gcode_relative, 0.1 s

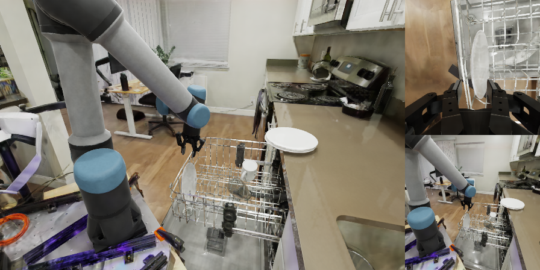R 367 164 -60, -9 13 -99, 57 -80 -16, 38. Camera -33 -489 405, 53 72 -44, 81 -59 0

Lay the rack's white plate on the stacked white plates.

G91 G1 X-0.2 Y0.4 Z-1.7 A-0.2 B0.0 C0.0 S38.4
